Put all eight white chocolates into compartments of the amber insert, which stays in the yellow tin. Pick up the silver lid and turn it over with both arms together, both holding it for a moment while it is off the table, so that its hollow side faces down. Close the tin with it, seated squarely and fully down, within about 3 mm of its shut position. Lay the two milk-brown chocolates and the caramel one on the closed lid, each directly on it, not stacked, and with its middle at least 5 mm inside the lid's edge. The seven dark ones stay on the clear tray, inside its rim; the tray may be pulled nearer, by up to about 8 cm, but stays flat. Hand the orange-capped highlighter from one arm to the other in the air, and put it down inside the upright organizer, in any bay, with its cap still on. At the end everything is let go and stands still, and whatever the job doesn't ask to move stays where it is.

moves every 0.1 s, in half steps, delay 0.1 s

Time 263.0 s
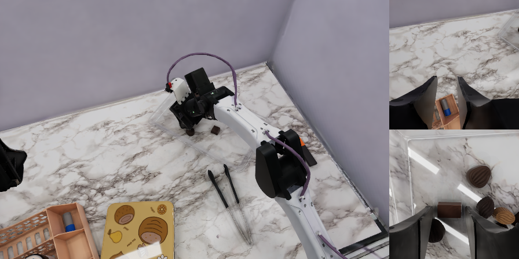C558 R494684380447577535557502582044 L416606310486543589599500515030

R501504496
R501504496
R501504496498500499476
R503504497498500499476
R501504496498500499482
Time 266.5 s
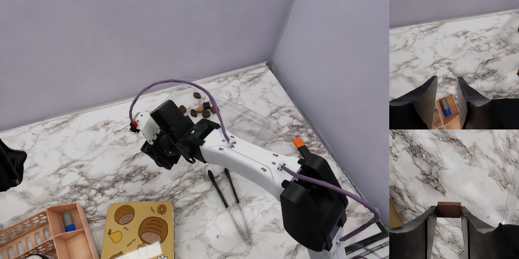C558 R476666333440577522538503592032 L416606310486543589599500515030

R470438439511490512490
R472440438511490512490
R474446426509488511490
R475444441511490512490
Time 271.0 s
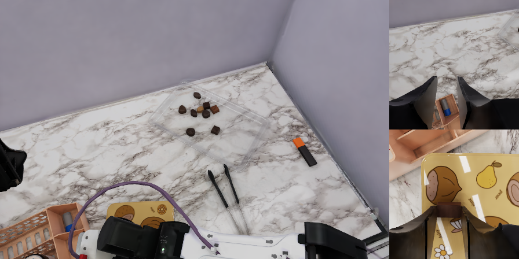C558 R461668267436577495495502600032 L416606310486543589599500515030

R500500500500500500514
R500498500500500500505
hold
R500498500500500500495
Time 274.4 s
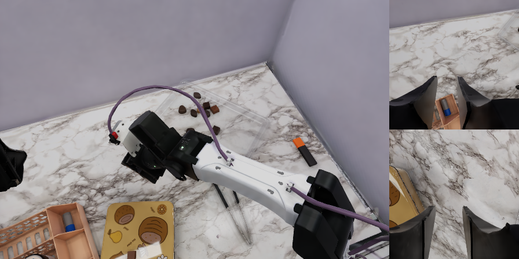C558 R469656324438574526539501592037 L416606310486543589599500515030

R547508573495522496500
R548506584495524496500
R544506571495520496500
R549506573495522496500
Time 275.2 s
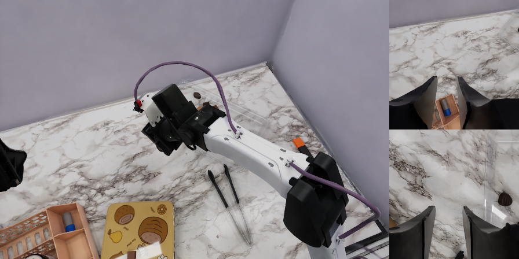C558 R480658345445576535555501584037 L416606310486543589599500515030

R560512566494522498500
R564512572494522498500
R558508561494520498500
R561508565494520498500
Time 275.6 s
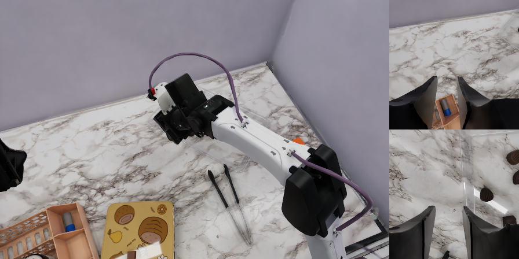C558 R486660353448576539561501579037 L416606310486543589599500515030

R564508561494520498500
R568510567494522498500
R561510556494520498500
R566512556494520498500
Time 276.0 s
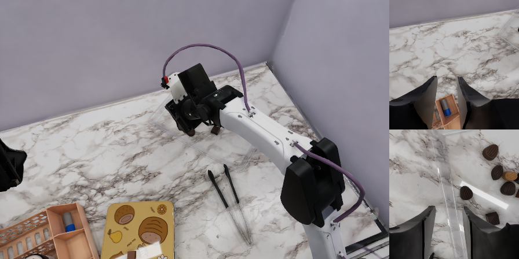C558 R495661364453577543568501573037 L416606310486543589599500515030

R571512553494522498500
R577512559494522500500
R567508552496520501500
R573510554496520499500
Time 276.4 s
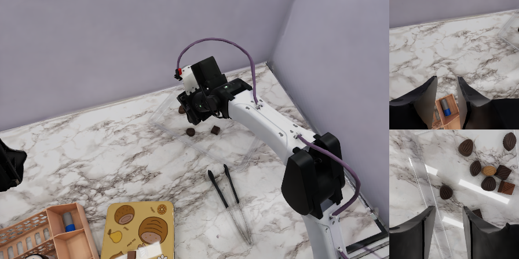C558 R504662372457577546574501567037 L416606310486543589599500515030

R574510550494520498500
R576510555494522500500
R569508546494520500500
R572522543492520499500
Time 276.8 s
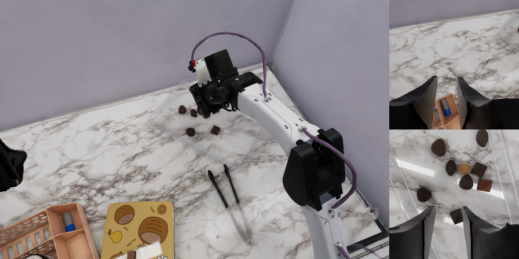C558 R511663379460577549579501562037 L416606310486543589599500515030

R566532535492518497500
R559536532492516497500
R554534528492514497500
R540532524494512498500
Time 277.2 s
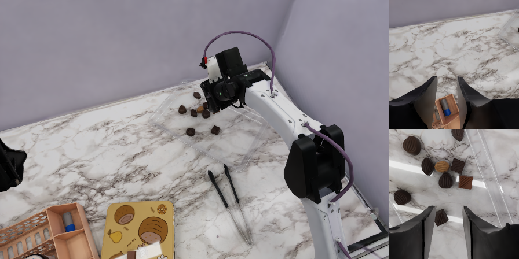C558 R520667385465579550583502555037 L416606310486543589599500515030

R528526518494510500500
R519524513496508501500
R515522511496506501500
R516520509496506501500
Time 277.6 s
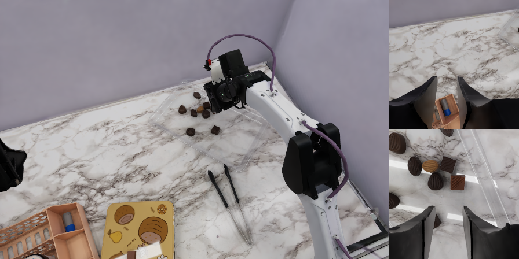C558 R523672387467581549585502553037 L416606310486543589599500515030

R515518511497506501500
R515518513497506501500
R514516515497506501500
R514512515
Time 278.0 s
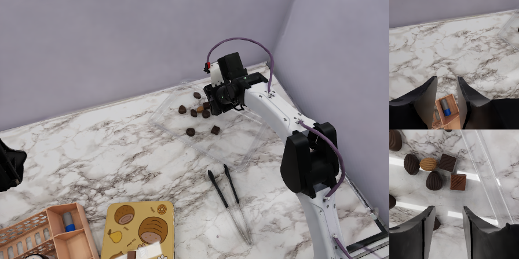C558 R523676387468582548585503553037 L416606310486543589599500515030

R515506513
R515498511
R515494511
R515496511
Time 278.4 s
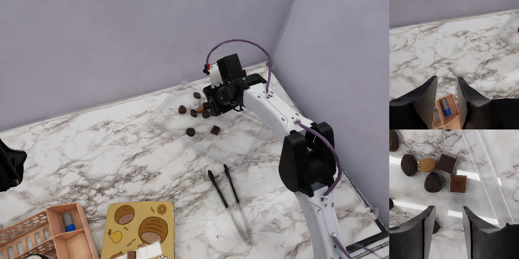C558 R523677387468582547585503553037 L416606310486543589599500515030

R516496509
R516498508
R513500506
R506500502
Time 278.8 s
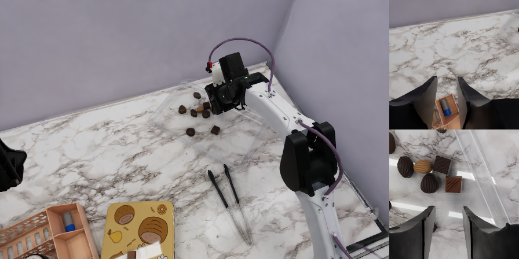C558 R524677388469582548586503551037 L416606310486543589599500515030

hold
R496504494
R496504494
R497504495
R497504495
R497502495
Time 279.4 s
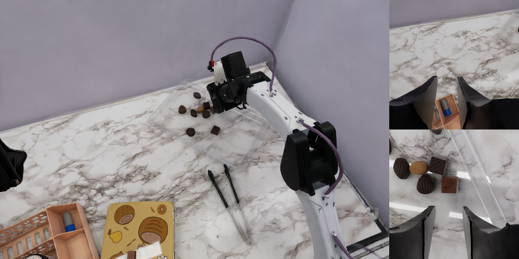C558 R525676389469581549587503550037 L416606310486543589599500515030

R497502497
R499502497
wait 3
R495516503
R491530508503498499500
R488542511
R487544515
R485530512
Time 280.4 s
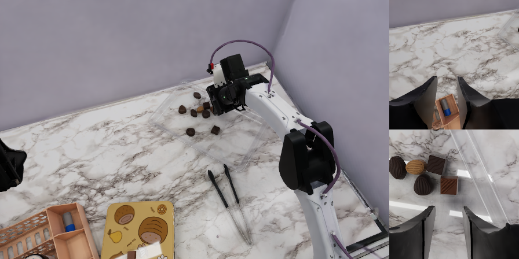C558 R525680389469583547587504550037 L416606310486543589599500515030

R487518513
R487508513506498502500
R487502513508498503500
R488500511508498503500
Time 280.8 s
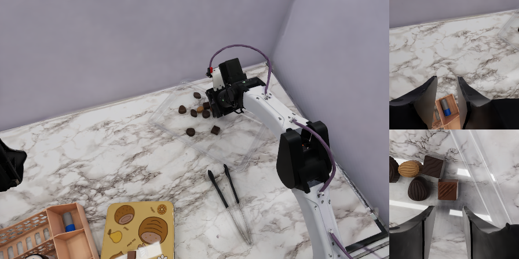C558 R525685390470583547587504550037 L416606310486543589599500515030

R485496514509498503500
R484494516509498503500
R484496516509498503500
R482498517511498504500
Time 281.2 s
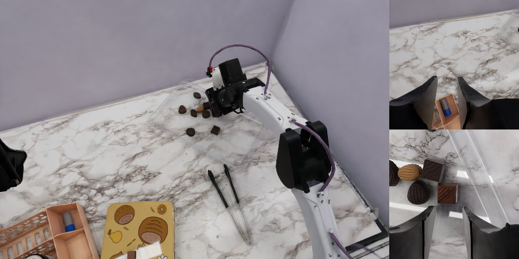C558 R525685391469582548587504550037 L416606310486543589599500515030

R481496519511498504500
R478496520513498504500
R479498518511498504500
R481498519511498504500
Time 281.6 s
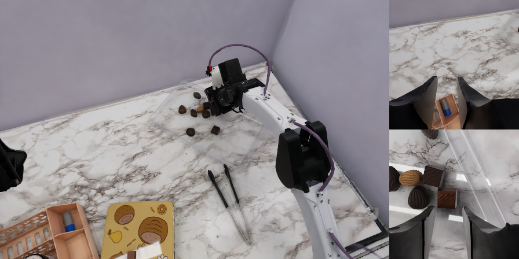C558 R524684392468580551587503550037 L416606310486543589599500515030

R482500515509500503500
R485500512508500503500
R486496510508500503500
R489496509508500503500
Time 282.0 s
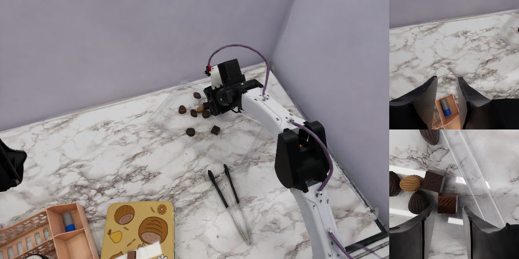C558 R523685394467579552586503550037 L416606310486543589599500515030

R489496507506500502500
R489498507
R491500503
R493502502
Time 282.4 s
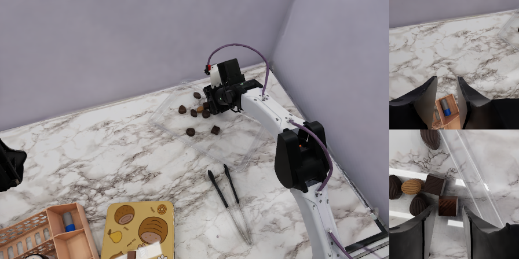C558 R522684395467578554586502550037 L416606310486543589599500515030

R497502501
R503504499
R504506499
R505506497
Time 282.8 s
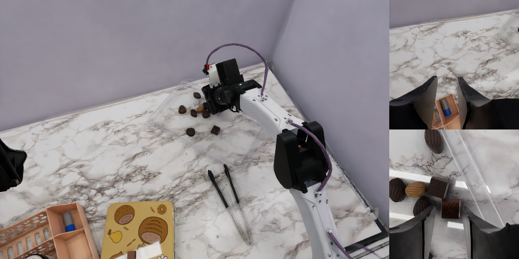C558 R521684395466577555586502550037 L416606310486543589599500515030

R503506497
R503506497
R503504497
R503504499
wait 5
R500498500500500500476
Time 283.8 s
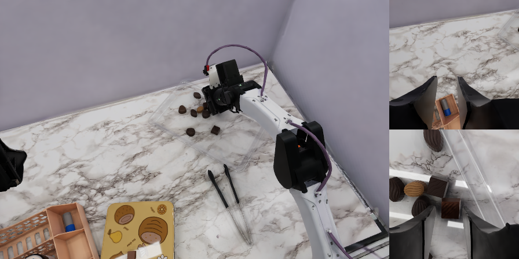C558 R521684395467577554586502550037 L416606310486543589599500515030

R500498500500500500476
R500498500500500500482
R500498500500500500488
R500498500500500500488
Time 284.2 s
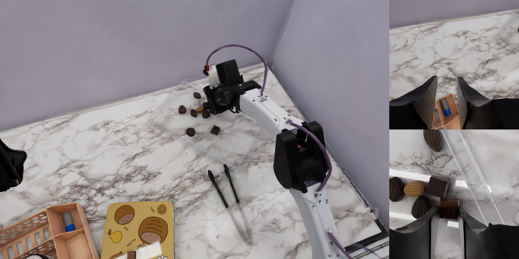C558 R521684395467577554586502550025 L416606310486543589599500515030

R500498500500500500488
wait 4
R501472496502500501490
R502444494506500502490
R500416487508498503490
R497388482509498505490
R479378461511492506490
R458372450513488506490
R446386442513486506490
R431406435513482506490
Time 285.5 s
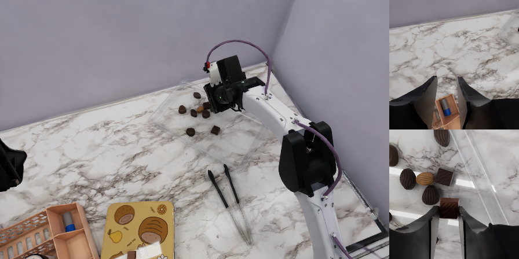C558 R520676390466577554585502552025 L416606310486543589599500515030

R432428427509480505490
R436436426509482505490
R452434454513486506490
R451424456516486509490
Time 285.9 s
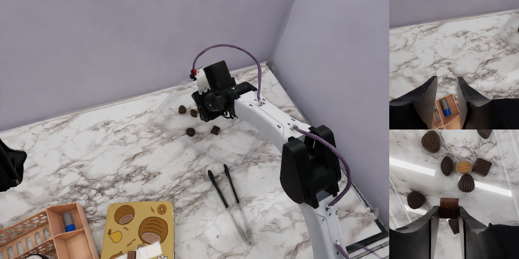C558 R511674378462579548580503559025 L416606310486543589599500515030

R448418453518484510490
R443418437516482509490
R451420452516486509490
R448422449516484509490
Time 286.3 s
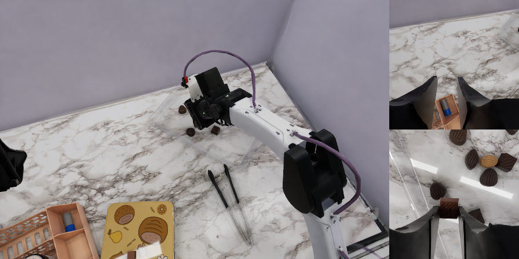C558 R504671369459579546576503564025 L416606310486543589599500515030

R451426446515484511490
R451432431514482509490
R459432446514486509490
R453428444515484511490
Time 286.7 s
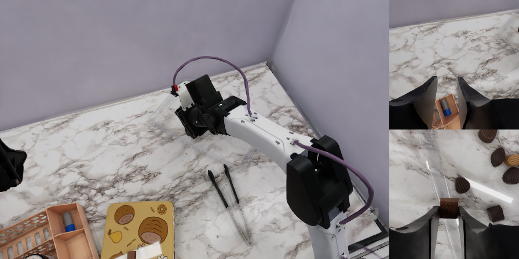C558 R498669360455578543571503570025 L416606310486543589599500515030

R454428442515482511490
R454434430513482511490
R461436445513484511490
R456436441513482511490
